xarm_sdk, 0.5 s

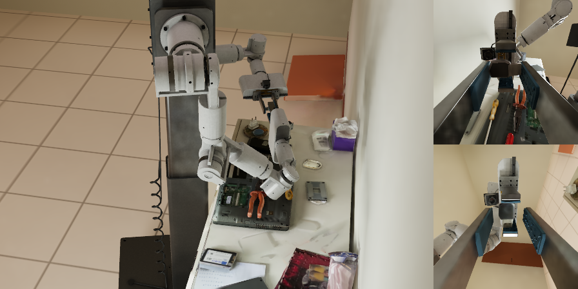R 296 61 291, -3 99 9, 0 9 -100, 38. L 297 72 290, 3 -100 -9, -100 -3 -1, 34. Base. Camera -62 -1756 1453, 8 81 -58, 100 -9 0
right.set_servo_cartesian([295.7, 60.6, 291.3, -84.6, 0.0, 2.0])
right.set_gripper_position(343)
left.set_servo_cartesian([296.6, 72.1, 289.6, -176.4, -85.0, -91.7])
left.set_gripper_position(310)
base.move(0.0, 0.0, 0.0)

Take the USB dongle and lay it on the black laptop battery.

right.set_servo_cartesian([296.2, 44.2, 288.6, -84.6, 0.0, 2.0])
right.set_gripper_position(341)
left.set_servo_cartesian([297.5, 83.3, 290.0, -176.7, -84.9, -91.3])
left.set_gripper_position(0)
